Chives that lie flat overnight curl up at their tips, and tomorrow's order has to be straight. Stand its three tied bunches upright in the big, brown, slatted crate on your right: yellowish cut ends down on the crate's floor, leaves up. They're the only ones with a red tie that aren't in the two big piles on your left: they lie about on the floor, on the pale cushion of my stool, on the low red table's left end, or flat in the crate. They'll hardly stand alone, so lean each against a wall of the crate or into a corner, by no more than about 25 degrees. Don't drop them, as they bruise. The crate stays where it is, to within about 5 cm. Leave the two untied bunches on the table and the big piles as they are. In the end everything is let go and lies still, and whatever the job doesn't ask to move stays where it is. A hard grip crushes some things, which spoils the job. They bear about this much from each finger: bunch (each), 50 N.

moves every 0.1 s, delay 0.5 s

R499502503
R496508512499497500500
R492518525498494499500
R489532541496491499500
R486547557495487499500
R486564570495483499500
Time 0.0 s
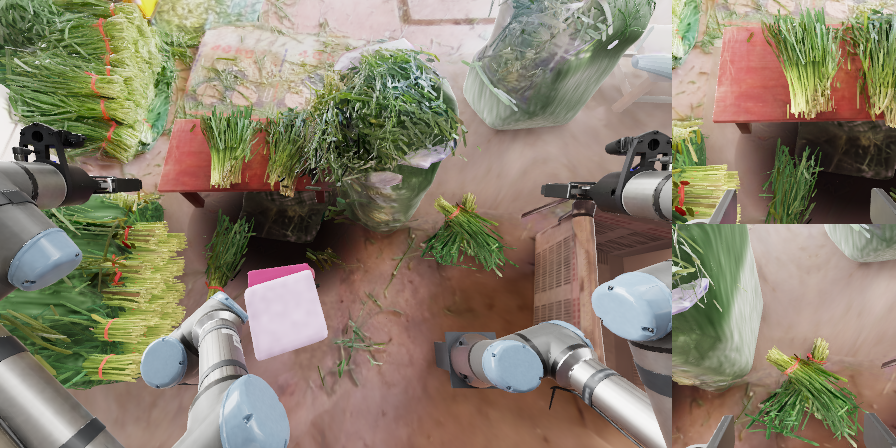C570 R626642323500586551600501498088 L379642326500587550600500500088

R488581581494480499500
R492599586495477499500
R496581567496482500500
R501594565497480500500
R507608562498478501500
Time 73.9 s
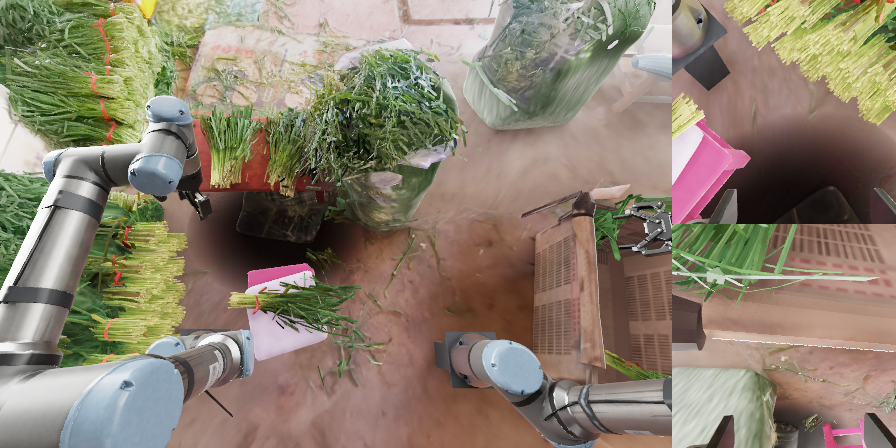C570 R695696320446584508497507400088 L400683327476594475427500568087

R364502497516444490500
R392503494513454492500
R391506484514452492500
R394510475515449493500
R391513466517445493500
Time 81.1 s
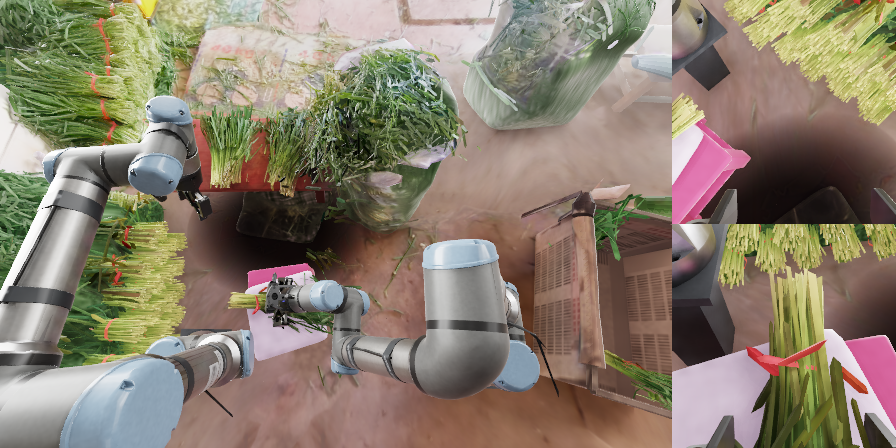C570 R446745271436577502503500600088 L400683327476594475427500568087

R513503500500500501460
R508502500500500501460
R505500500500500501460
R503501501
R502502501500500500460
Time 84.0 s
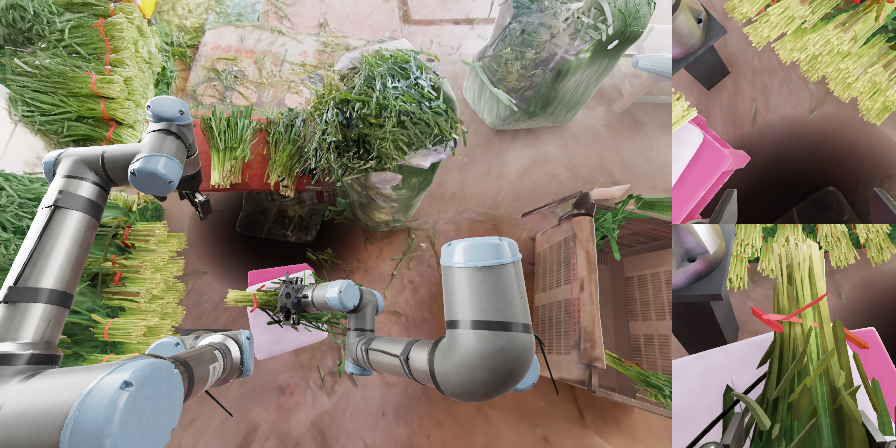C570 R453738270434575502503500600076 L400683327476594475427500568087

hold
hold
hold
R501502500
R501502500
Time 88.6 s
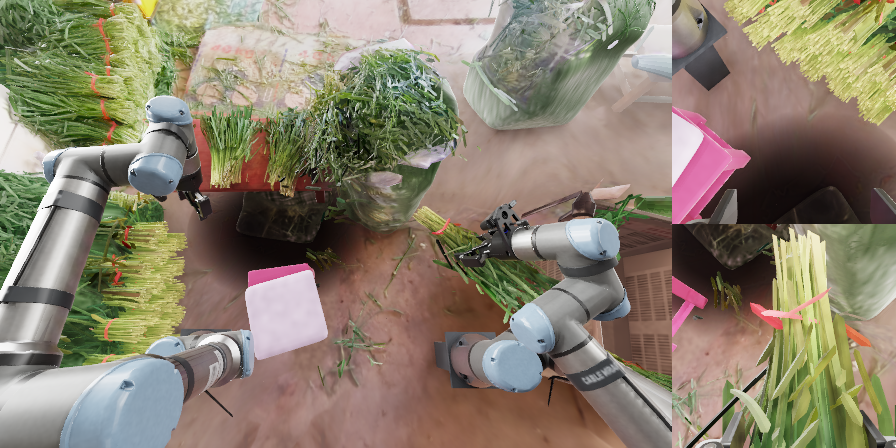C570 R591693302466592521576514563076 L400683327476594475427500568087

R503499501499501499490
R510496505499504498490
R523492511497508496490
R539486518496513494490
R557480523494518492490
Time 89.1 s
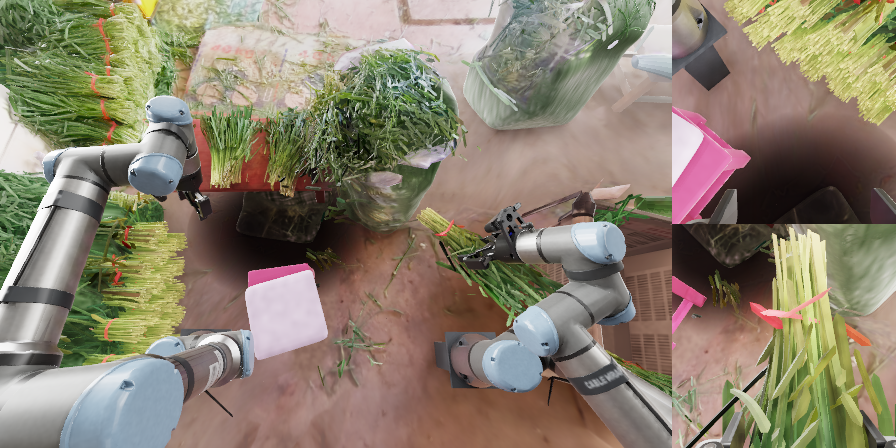C570 R592693302466592521577514563076 L400683327476594475427500568087

R576475525492523490490
R594471524490527489490
R610467519487531488490
R624465510485534488490
R599472504488527491490
R607472494486528492490
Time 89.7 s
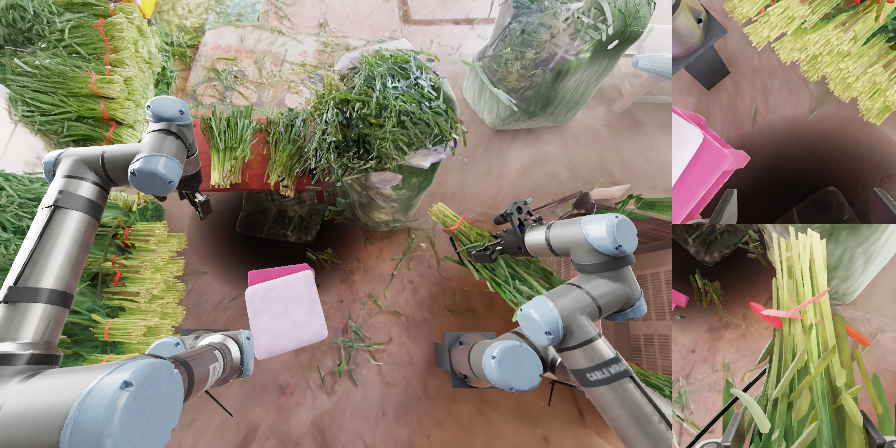C570 R605689307476595520586511550076 L400683327476594475427500568087

R614471482484529493490
R627468469482532494490
R602475472485526495490
R606474460484527496490
R607475448483527498490
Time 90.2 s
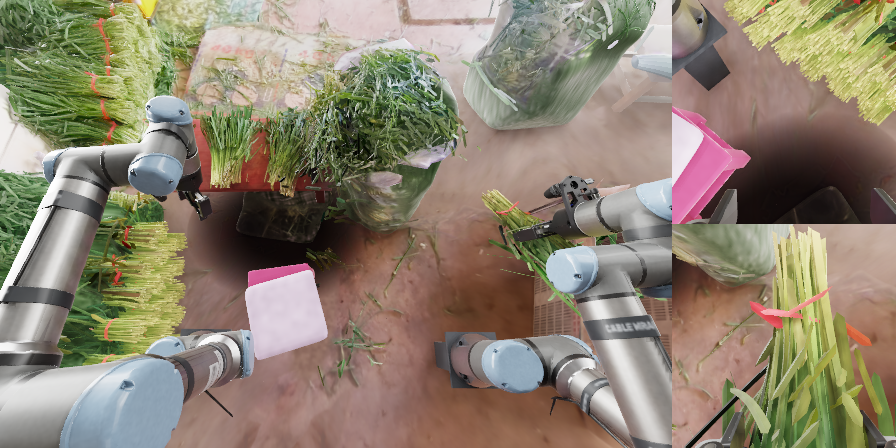C570 R634681310490599513597506523076 L400683327476594475427500568087

R611473434482529499490
R587479444486523500490
R583480436486522501490
R577481432487521502490
R573482427487521503490
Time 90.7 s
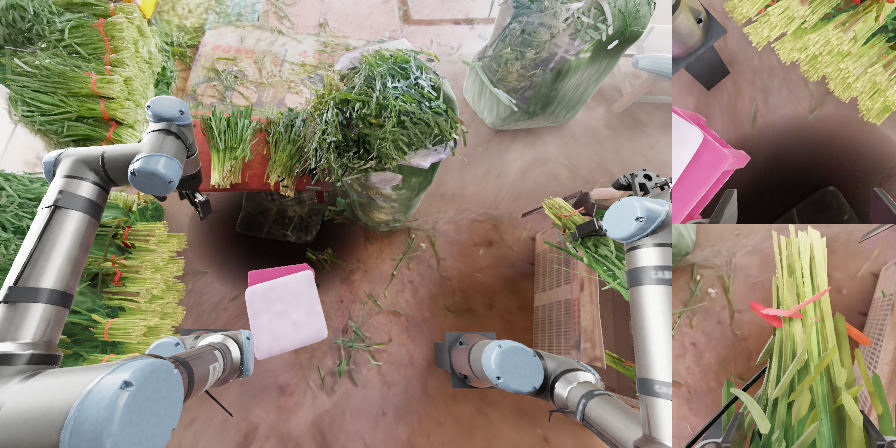C570 R668672302498600498600502493076 L400683327476594475427500568087

R566483428488520504490
R554486436489517504490
R539490451492513503490
R525494468495508502490
R514497481497505501490
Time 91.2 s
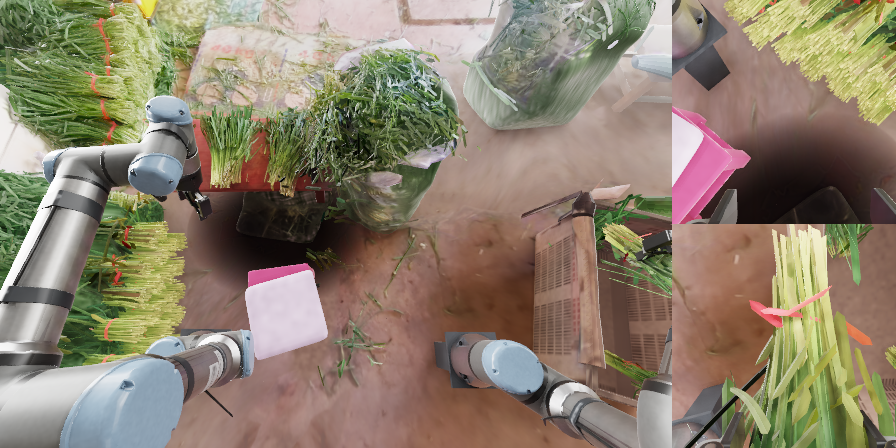C570 R695666283495599484595500468076 L400683327476594475427500568087

R508498491
R504499496
R503500498
R502500500
hold
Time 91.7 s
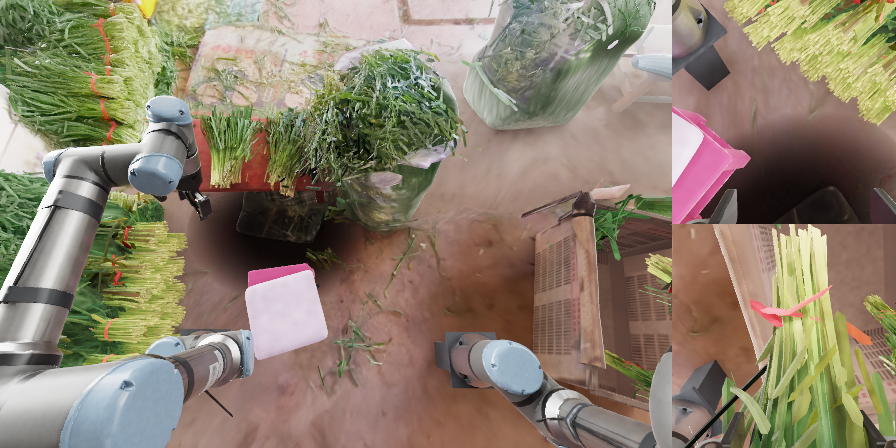C570 R708663267489596476589499454076 L400683327476594475427500568087

hold
hold
R504510499499502501490
R515537495496508504490
R528577486493516508490
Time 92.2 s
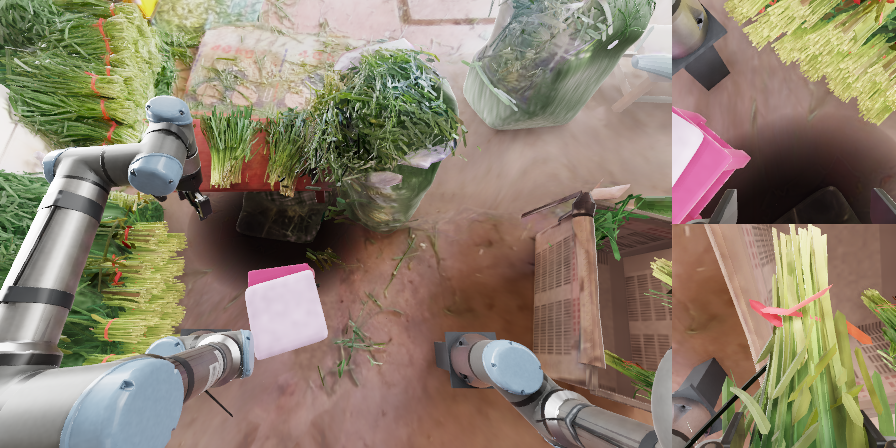C570 R709662266488596476588499453076 L400683327476594475427500568087

R538623471489526514490
R531609473490523512490
R528639457488529515490
R517606464491522512490
R510633447488527515490
R504602458491521512490
R493625442489525515490
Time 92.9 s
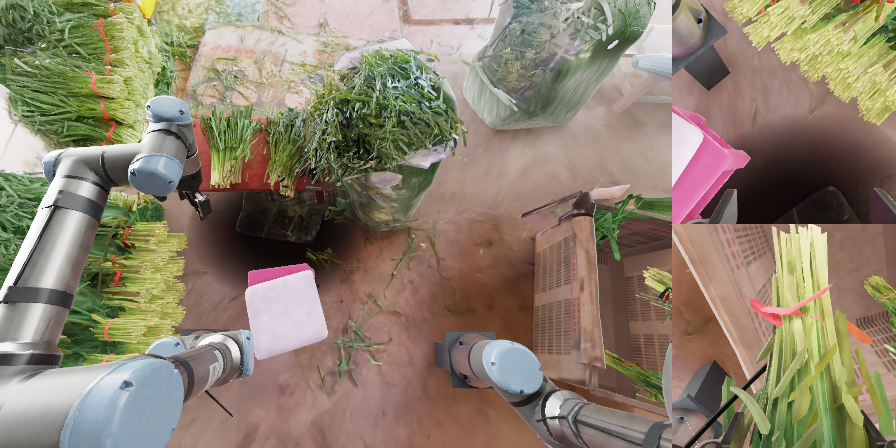C570 R717685261476593471579502439076 L400683327476594475427500568087

R491594455492519511490
R480609444490523513490
R471606443490523514490
R470593449492520512490
R475567463494515509490
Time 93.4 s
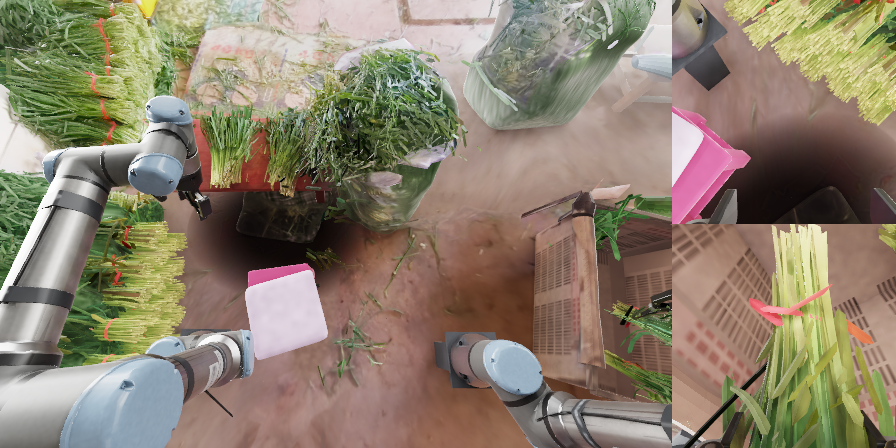C570 R721721248456585470561503421076 L400683327476594475427500568087

R482541477497509506490
R489522488498505503490
R494511494499502502490
R496505497
R497503499
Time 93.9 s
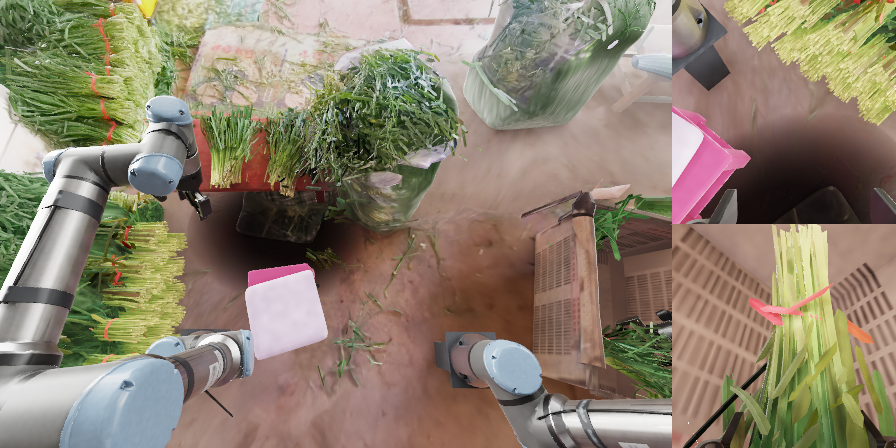C570 R716748234441576473543502410076 L400683327476594475427500568087

R498501499
hold
hold
hold
hold
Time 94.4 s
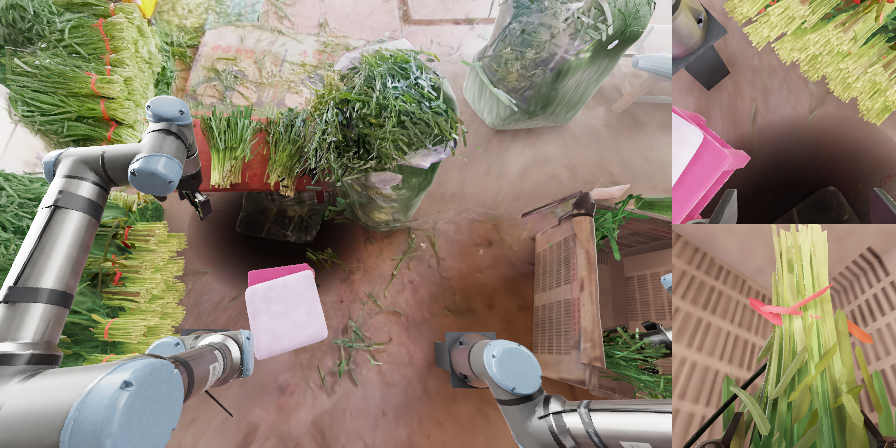C570 R713753231438574474540502408076 L400683327476594475427500568087

R498503500
R495507498
R493511497
R491514497500499501490
R490516496
R490516496
R490516496500498501490
R490516496
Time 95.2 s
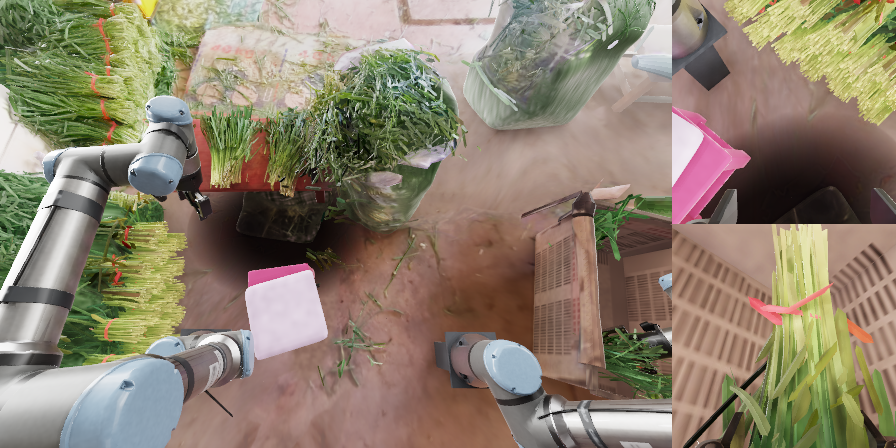C570 R712755230438574474540502408076 L400683327476594475427500568087

R490517495500498501490
R490517496
R492513497500499501514
R495509498499499501512
R497505499499499501512
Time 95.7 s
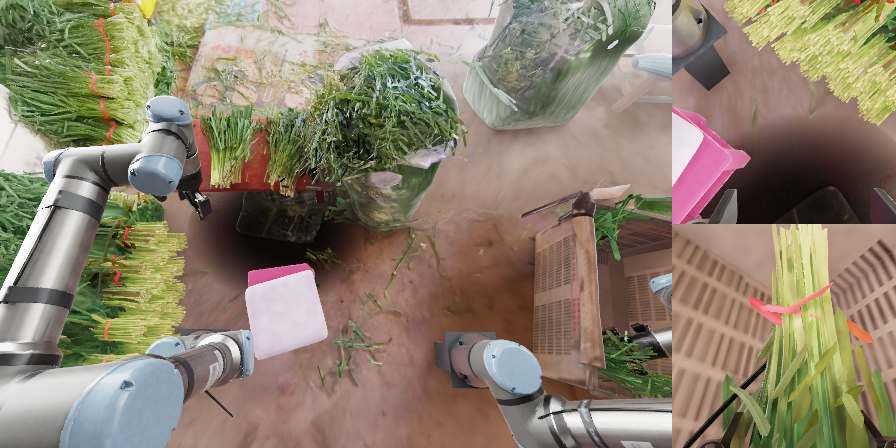C570 R709759229437573474541502409076 L400683327476594475427500568087

R499503499499499501512
R500501500500500500510
hold
hold
hold
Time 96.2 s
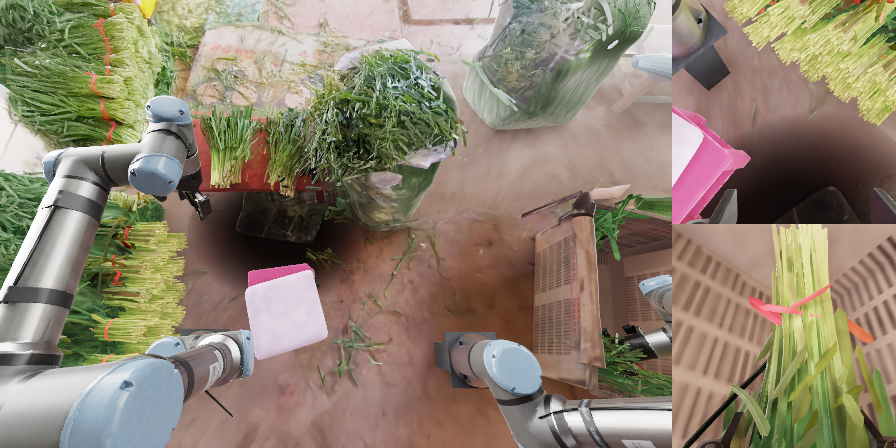C570 R707763228437572473542503409083 L400683327476594475427500568087

hold
hold
hold
hold
R503504501
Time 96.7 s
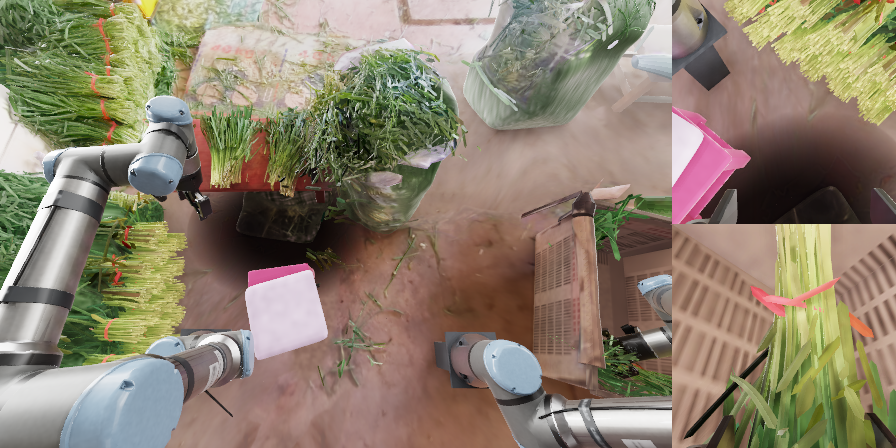C570 R707763228437573473542503409088 L400683327476594475427500568087

R506509502
R506509502
R509509504
R511508505
R512506505
R513504506
R512502506
R512501506
R511501505
R510500505
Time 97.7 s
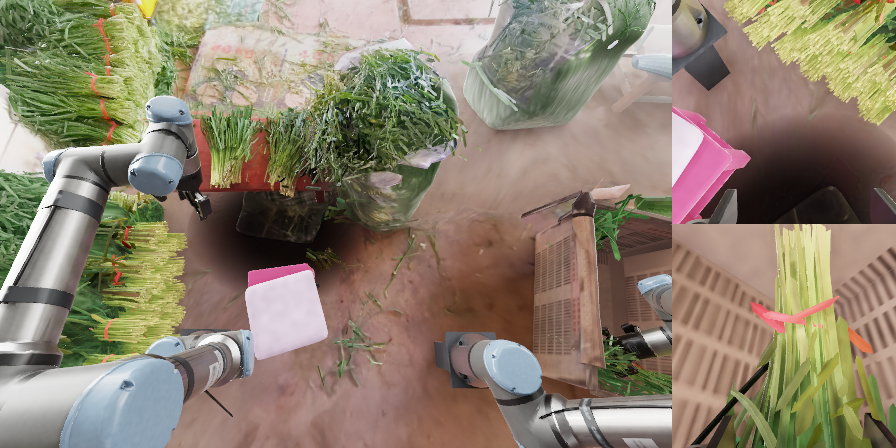C570 R710766229437573473541503409088 L400683327476594475427500568087

R509499504
R508498504
R507498504
R506498503
R506499503
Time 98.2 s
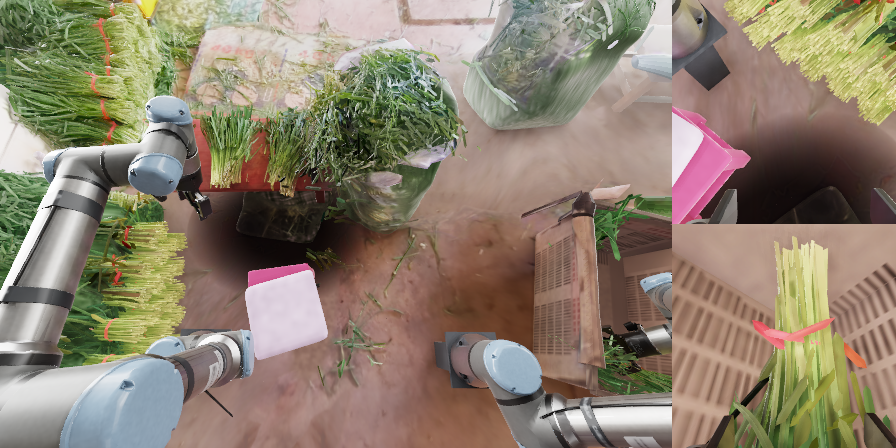C570 R713766231437573473541503409088 L400683327476594475427500568087

R505499503
R504499503
R504499502
R503499502
R503499502
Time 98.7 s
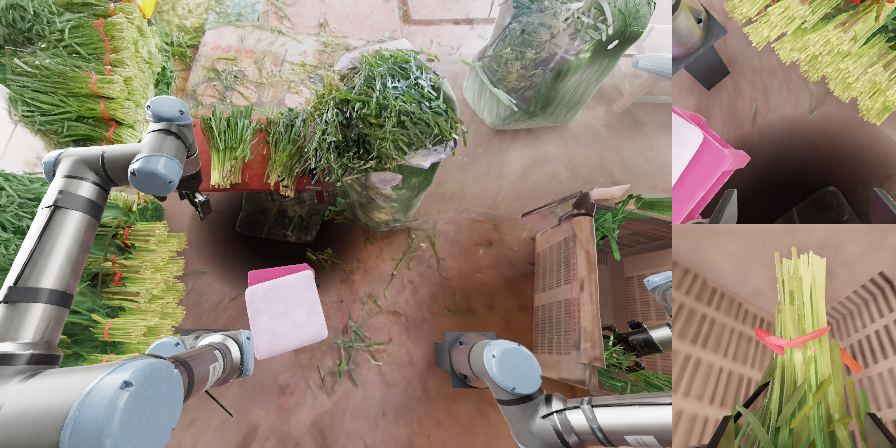C570 R715765232437573473541503409088 L400683327476594475427500568087

R503499502
R503498502
R503498502
R503498502
R504499502
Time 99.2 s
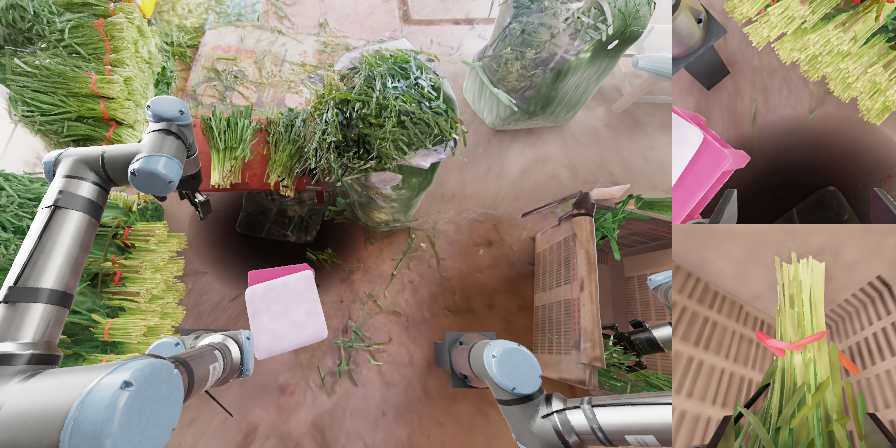C570 R717765232437573473541503409088 L400683327476594475427500568087

R504499502
R504499502
R503499502
R502499502
hold
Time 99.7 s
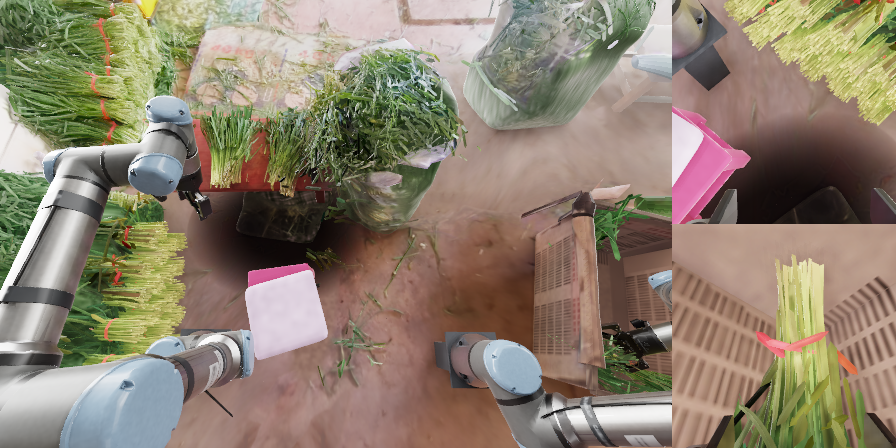C570 R718764232437573473541503409088 L400683327476594475427500568087

hold
hold
hold
hold
hold
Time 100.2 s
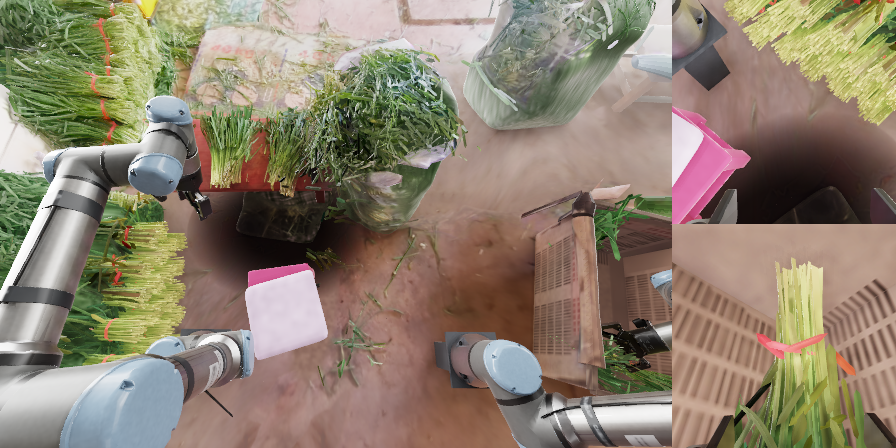C570 R719764233437573473541503409088 L400683327476594475427500568087

hold
R503493500
R511472504
R521441508
R529406512
R531374513
R524393510
R518380508
R510376505
R504377503
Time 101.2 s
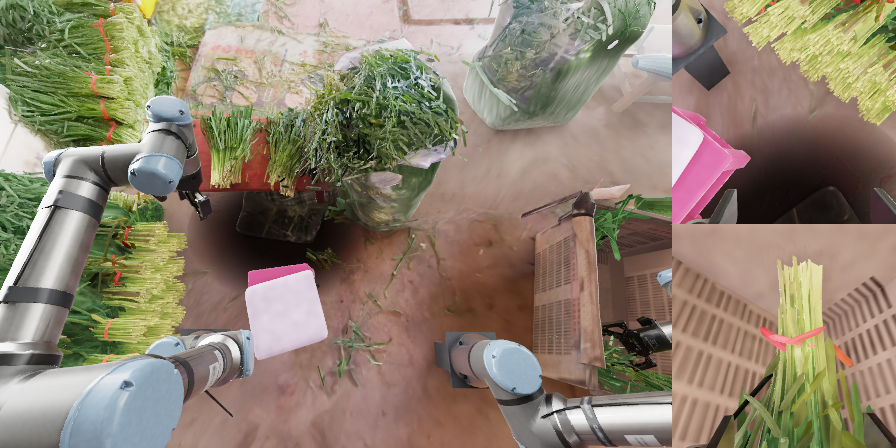C570 R723752235436572473542503409088 L400683327476594475427500568087

R499395502
R497426500
R497454500
R498475500
R499487500
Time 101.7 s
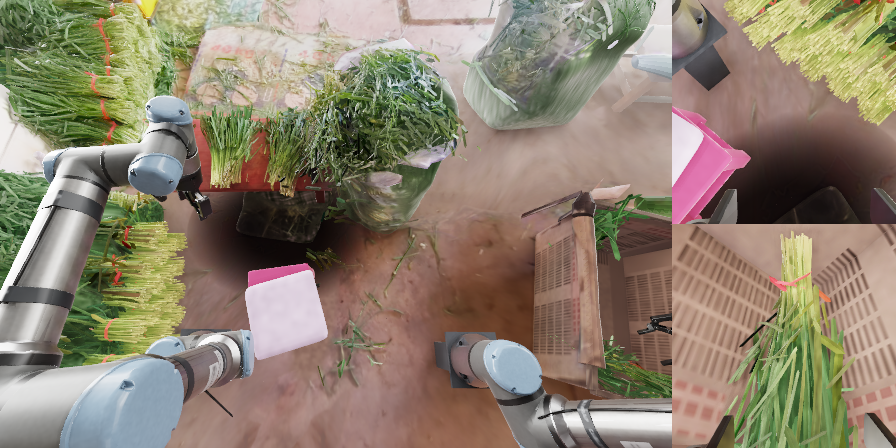C570 R728720237436572473542503409088 L400683327476594475427500568087

R500493500
R500496500
R500497500
hold
hold
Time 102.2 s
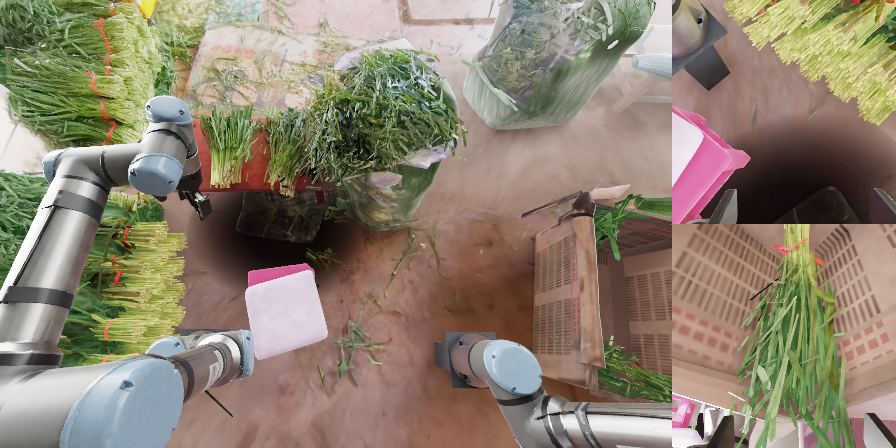C570 R728702237436572473542503409088 L400683327476594475427500568087

hold
hold
hold
hold
hold
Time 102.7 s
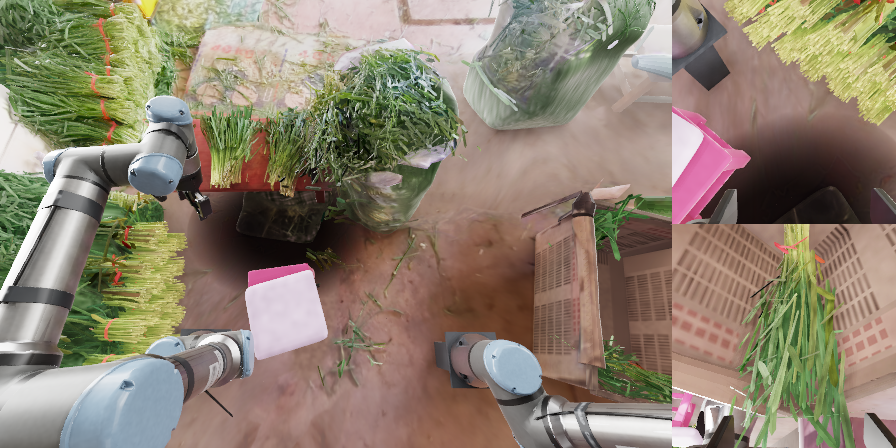C570 R728701237437572473542503409088 L400683327476594475427500568087

hold
hold
hold
hold
hold
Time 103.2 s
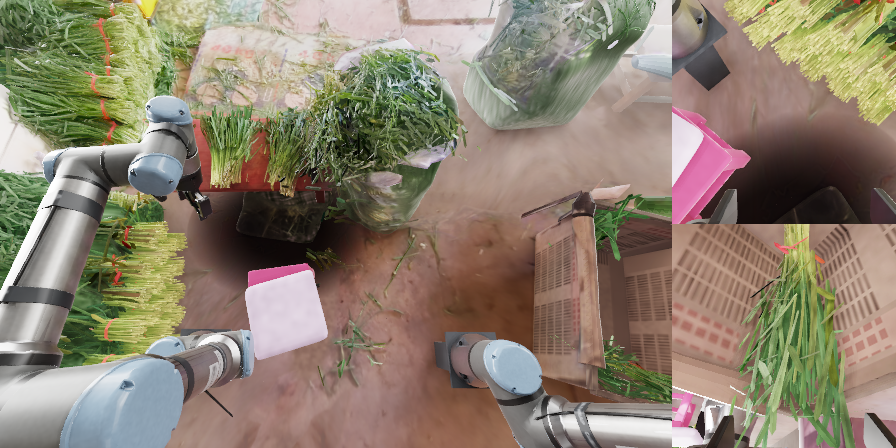C570 R728701237437573473542503409088 L400683327476594475427500568087

hold
hold
hold
hold
hold
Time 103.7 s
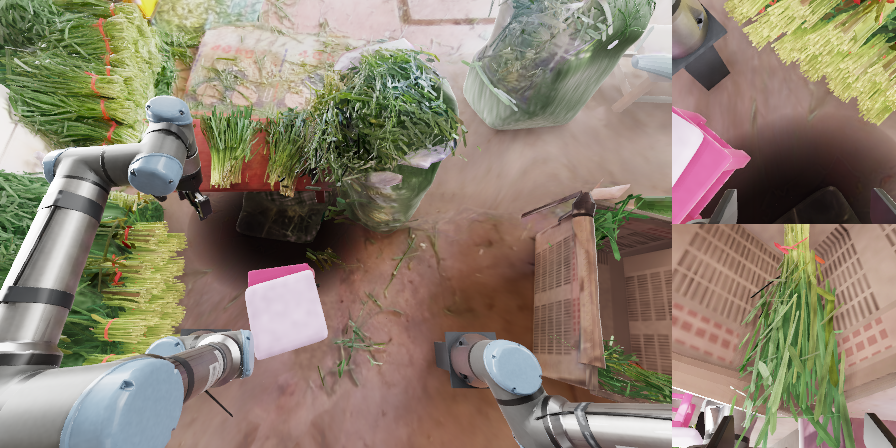C570 R728701237437573473542503409088 L400683327476594475427500568087

done
